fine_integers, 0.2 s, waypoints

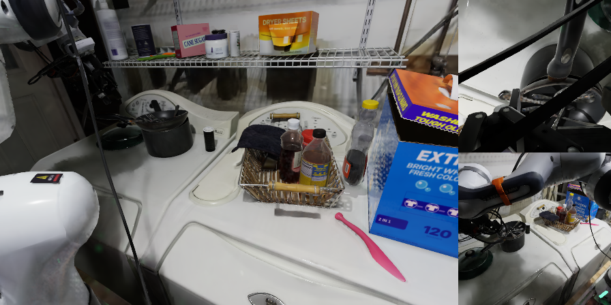R 501 413 209, 8 -40 -91, 86 49 -14, 84. Camera -17 -358 452, 74 44 -51, 47 -88 -7
50063,41272,20882,13925,24709,-4544,8400

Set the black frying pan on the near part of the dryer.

50649,40956,20969,13760,24553,-4565,8441
